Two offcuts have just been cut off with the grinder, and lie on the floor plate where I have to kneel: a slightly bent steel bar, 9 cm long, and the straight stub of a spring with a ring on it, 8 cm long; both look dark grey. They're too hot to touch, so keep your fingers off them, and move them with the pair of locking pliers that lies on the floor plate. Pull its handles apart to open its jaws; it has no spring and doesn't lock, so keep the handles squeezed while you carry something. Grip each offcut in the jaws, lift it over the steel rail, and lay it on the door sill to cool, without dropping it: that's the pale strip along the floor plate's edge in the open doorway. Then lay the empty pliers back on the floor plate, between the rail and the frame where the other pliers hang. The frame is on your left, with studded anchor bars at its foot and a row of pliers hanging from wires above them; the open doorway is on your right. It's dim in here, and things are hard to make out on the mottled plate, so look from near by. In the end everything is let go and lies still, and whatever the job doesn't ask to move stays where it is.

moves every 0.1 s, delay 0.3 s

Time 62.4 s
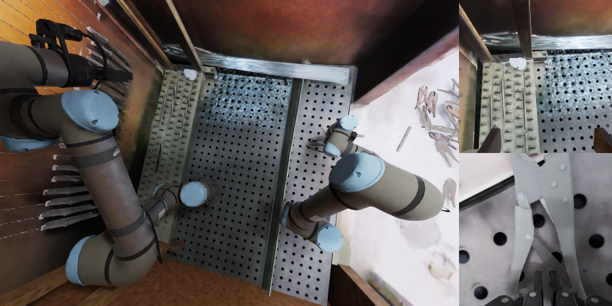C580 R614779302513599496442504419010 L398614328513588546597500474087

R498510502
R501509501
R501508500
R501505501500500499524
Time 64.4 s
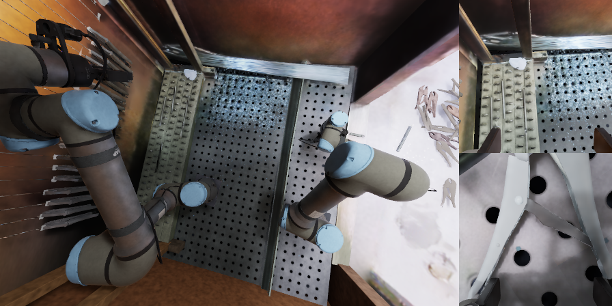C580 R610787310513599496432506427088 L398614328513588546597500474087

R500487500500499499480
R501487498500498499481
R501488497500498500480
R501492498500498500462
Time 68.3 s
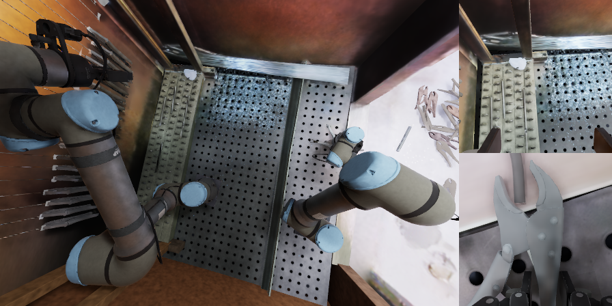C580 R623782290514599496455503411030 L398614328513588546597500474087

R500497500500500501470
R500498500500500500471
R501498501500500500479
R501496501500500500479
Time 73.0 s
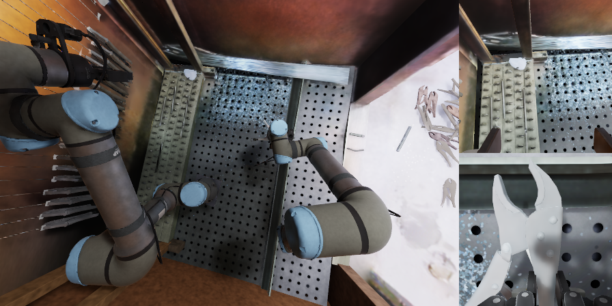C580 R524763296504600500483500402021 L398614328513588546597500474087

R463506475499497501490
R484503489
R497501498
R500501500
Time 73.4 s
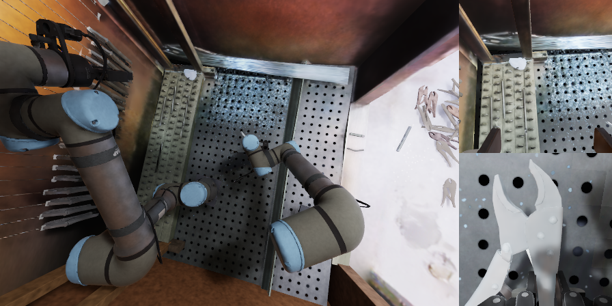C580 R495767281502600499491499400021 L398614328513588546597500474087

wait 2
R500507499
R500513499
R500517500
R500517499
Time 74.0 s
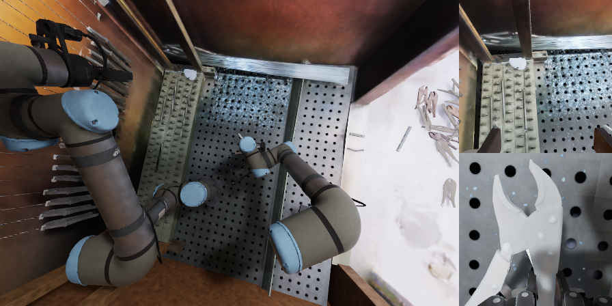C580 R493768279501600498492498400021 L398614328513588546597500474087

R500517499
R501515499
R500514499
R500513499
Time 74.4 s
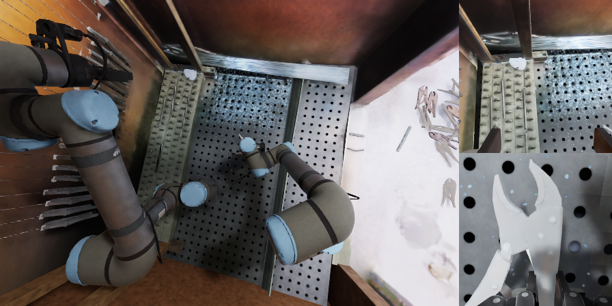C580 R493773280501600498492498400021 L398614328513588546597500474087

R500513499
R500512499
R500511499
R500510499
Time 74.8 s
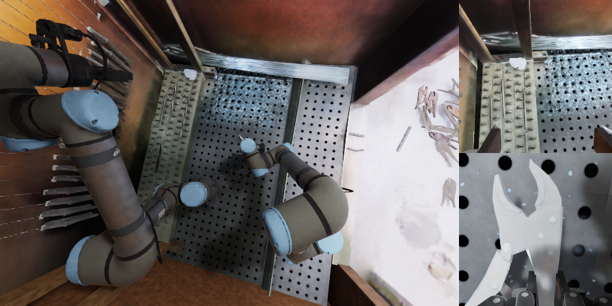C580 R493778280501600498492498400021 L398614328513588546597500474087

R501509499
R501508499
R500507499
R500506499
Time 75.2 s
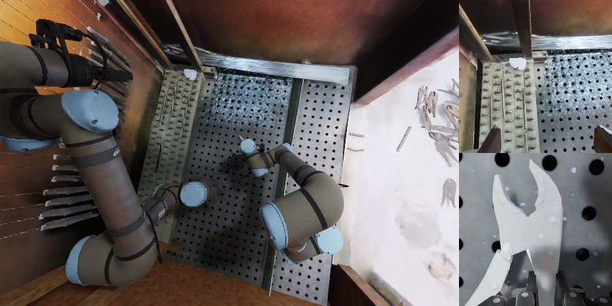C580 R493782280501600498492498400021 L398614328513588546597500474087

R500506499
R500505500
R500505499
R500504500
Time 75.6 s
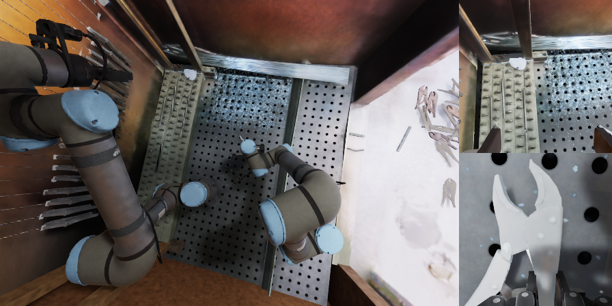C580 R493784279501600498492498400021 L398614328513588546597500474087

R500504500
R500504500
R500503500
R500503500
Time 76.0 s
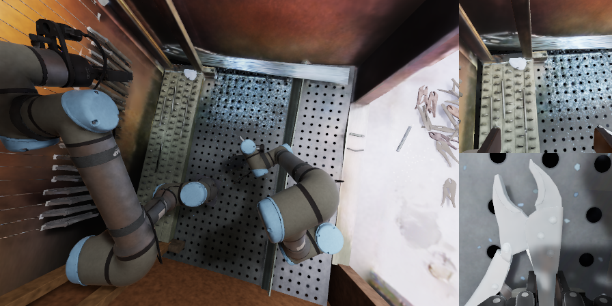C580 R493786279501600498492498400021 L398614328513588546597500474087

R500502500
R500503500
R500503500
R500503500
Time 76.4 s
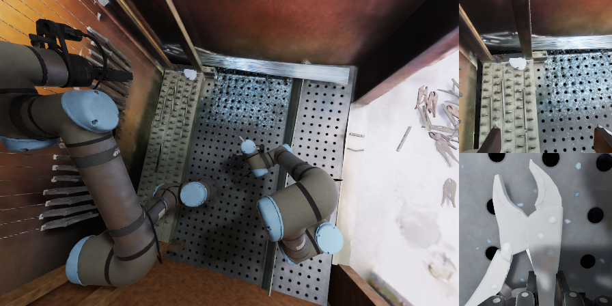C580 R493787279501600498492498400021 L398614328513588546597500474087

R500503500
R500502500
R500503500
R500503500
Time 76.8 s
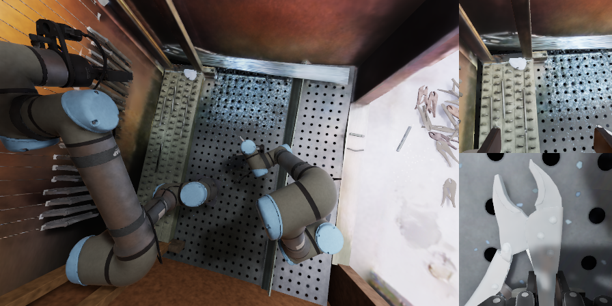C580 R493788279501600498492498400021 L398614328513588546597500474087

R500503500
hold
hold
hold
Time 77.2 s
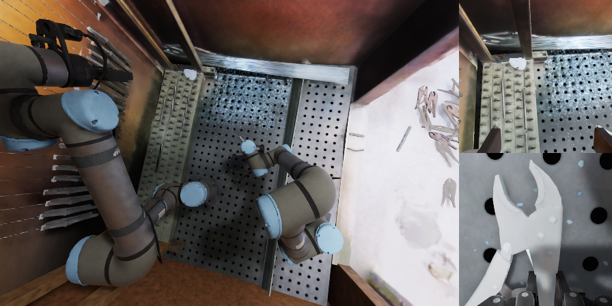C580 R493789279501600498492498400021 L398614328513588546597500474087

hold
R500501499500499500514
R500500499500499500511
R500500499500500500511
R500500499500500500506
hold
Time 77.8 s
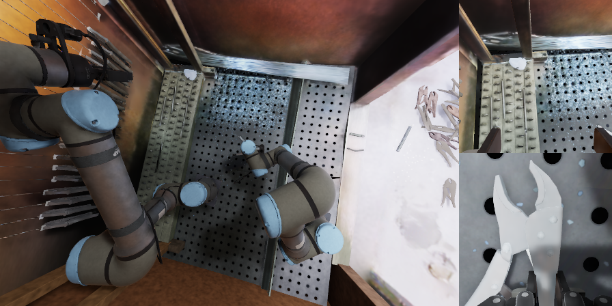C580 R493789279501600498492498400024 L398614328513588546597500474087

hold
hold
hold
hold
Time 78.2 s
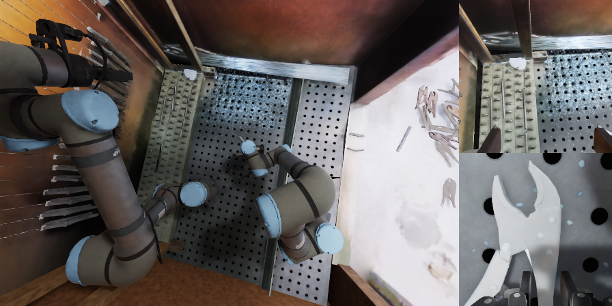C580 R493789279501600498492498400032 L398614328513588546597500474087

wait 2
R500496501
R500492501
R500487500
R500485500
R500484500
R500488500
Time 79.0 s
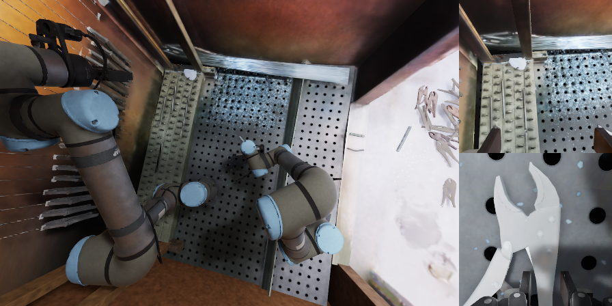C580 R493787279501600498493498400032 L398614328513588546597500474087

R500488500500500500540
R500487500500500500540
R500484500500500500540
R501484500500500500540
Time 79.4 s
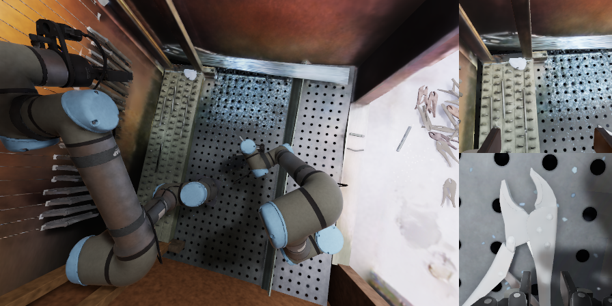C580 R493782279501600498493498400032 L398614328513588546597500474087

R500483500500500500529
R500483500500500500516
R500489501
R500489501
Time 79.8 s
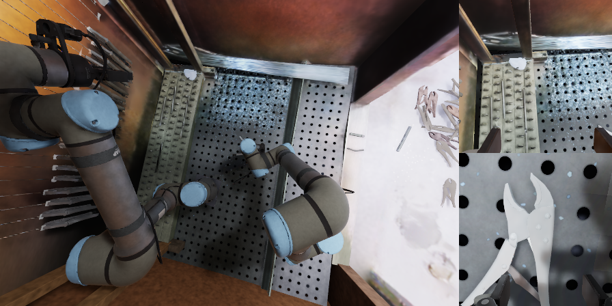C580 R493776279501600498493498400078 L398614328513588546597500474087

R500487501
R500483501
R500483501
R500484501
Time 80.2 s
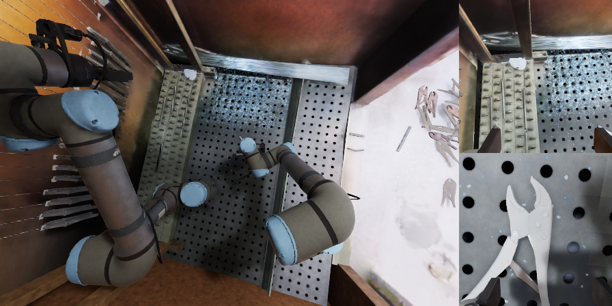C580 R493772279501600498493498400087 L398614328513588546597500474087

R500489501
R500489501
R500488501
R500486501
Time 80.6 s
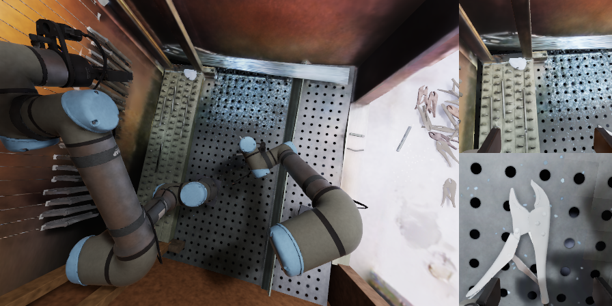C580 R493766279501600498493498400087 L398614328513588546597500474087

R500493501
R500497501
hold
hold
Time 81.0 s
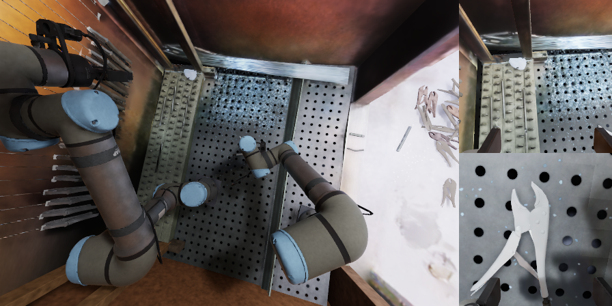C580 R493762279501600498493498400087 L398614328513588546597500474087

hold
hold
hold
hold
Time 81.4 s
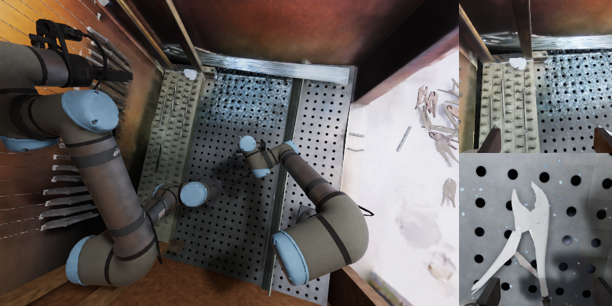C580 R493761279501600498493498400087 L398614328513588546597500474087

hold
hold
hold
hold
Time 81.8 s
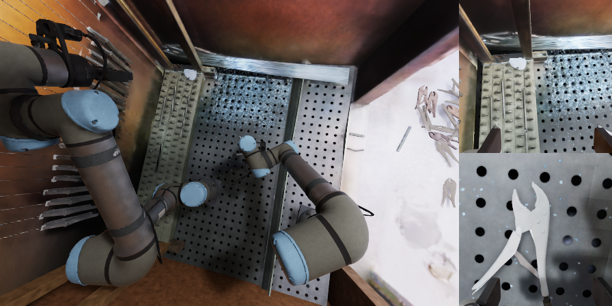C580 R493761279501600498493498400087 L398614328513588546597500474087

hold
hold
